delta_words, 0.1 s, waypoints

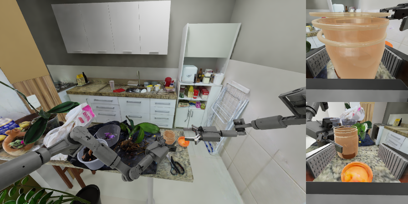R 214 511 515, -97 19 18, 18 -2 98, 78. L 118 547 505, 60 21 78, 79 0 -61, 77. Base. Camera 594, 0 47 88, 100 -1 0

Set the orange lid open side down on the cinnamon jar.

R right 80 down 48 near 6 tipnear 1 tipright 1 open 3 L right 0 tipaway 0 close 11 B500500499
